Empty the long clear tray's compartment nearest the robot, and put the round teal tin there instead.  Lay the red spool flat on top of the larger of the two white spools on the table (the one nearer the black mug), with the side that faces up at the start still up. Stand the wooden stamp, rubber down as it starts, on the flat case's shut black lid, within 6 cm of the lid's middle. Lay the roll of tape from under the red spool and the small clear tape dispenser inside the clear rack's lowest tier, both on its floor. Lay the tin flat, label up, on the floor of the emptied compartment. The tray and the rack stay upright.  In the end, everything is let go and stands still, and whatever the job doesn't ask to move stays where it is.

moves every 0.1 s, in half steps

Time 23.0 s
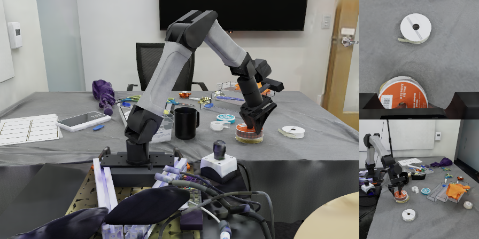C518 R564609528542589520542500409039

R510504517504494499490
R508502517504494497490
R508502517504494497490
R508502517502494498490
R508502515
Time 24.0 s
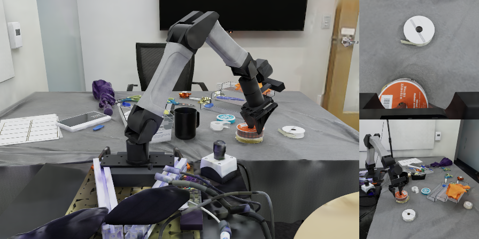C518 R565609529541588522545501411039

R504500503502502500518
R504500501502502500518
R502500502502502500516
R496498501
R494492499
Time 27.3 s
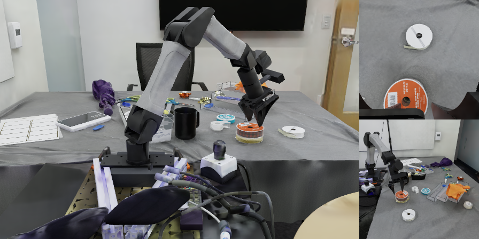C518 R564601533544588520539501408063

R397490594488564498506
R381506596485576496500
R386524585488586485500
R394542570489592477500
R408550550490588471500
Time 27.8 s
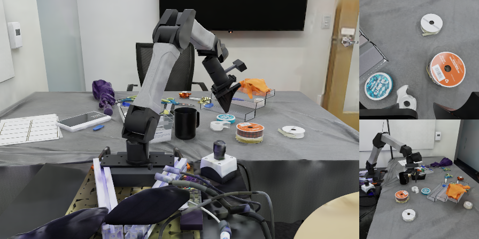C518 R539598559554584501503499400067

R423546542493582465500
R449534525496568466500
R469526510496556468500
R489520491493538479500
R505518479492526485500
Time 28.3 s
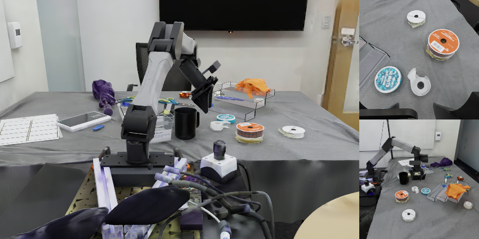C518 R527601568564575484472503404067

R511520476489516491500
R512520482489510495500
R511522489492506497500
R509524491492504497500
R507524489492502497500
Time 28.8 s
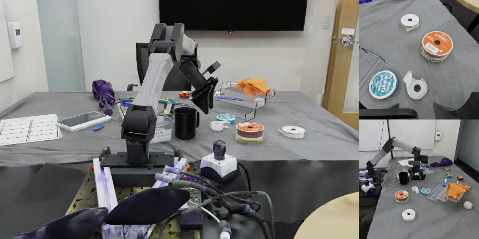C518 R527602566565573478467501406067

R505516493494502499500
R504504499
R502496502
R503494504
hold
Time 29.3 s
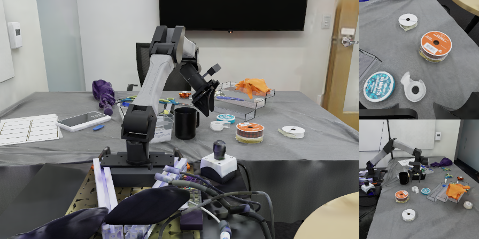C518 R528604565565572476466500406067

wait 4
R510512497
R519524493
R529538488
R528546486
R525544491
R514534498
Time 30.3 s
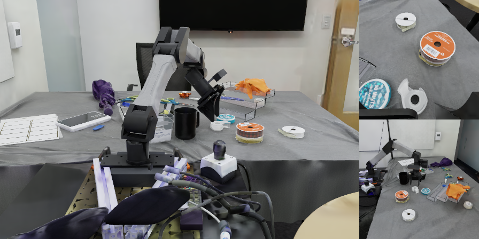C518 R533608563565572476464500407067

R506534501
R498536498
R497538496
R497536492
R499538492
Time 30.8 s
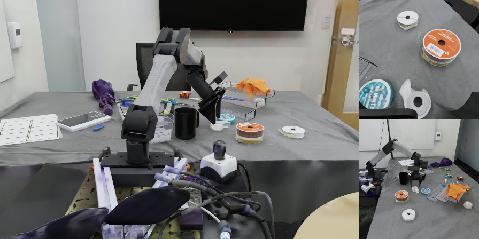C518 R535611564566572478465503406067

R501538492
R503540492494498503500
R501538490494498503500
R499532490494498503500
R497526490494498503500
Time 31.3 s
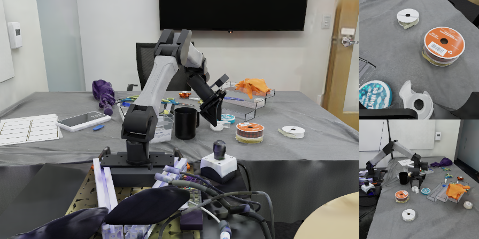C518 R536614564566572478465503406067

R495524491494498503500
R494524489494498503500
R494522489494498503500
R495520491494498503500
R497514494
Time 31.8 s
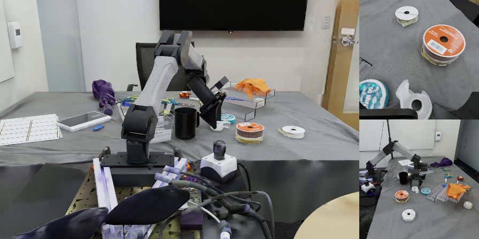C518 R536616563565572477466500406067

R498506498
hold
hold
R498498500502500500461
R500498500502500500461
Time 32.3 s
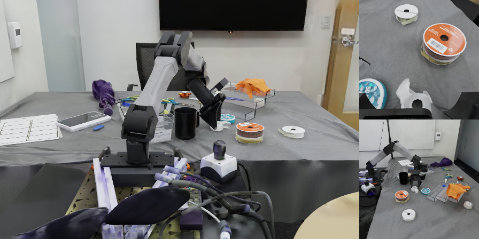C518 R536617563565572477466500406049

R500496500500500500475
R498496500500500502483
R498494500500502502483
R498494500500502502483
R498494500
